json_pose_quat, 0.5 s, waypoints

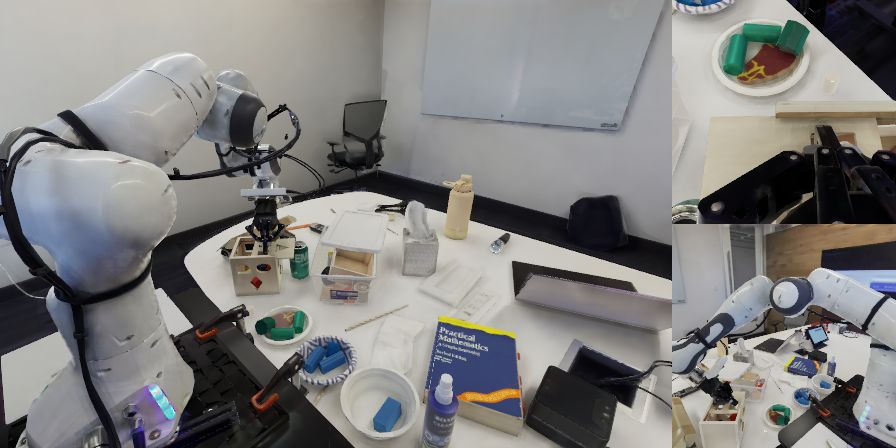R 433 321 142, -47 -54 -70, -75 66 -1, 0. Camera -25 -455 650, 63 64 -43, 71 -71 -2
{"arm": {"position": [0.433, 0.321, 0.142], "rotation": [0.353, 0.377, -0.841, 0.164], "gripper": 0.000}}

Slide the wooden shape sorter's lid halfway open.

{"arm": {"position": [0.440, 0.320, 0.136], "rotation": [0.355, 0.383, -0.836, 0.165]}}
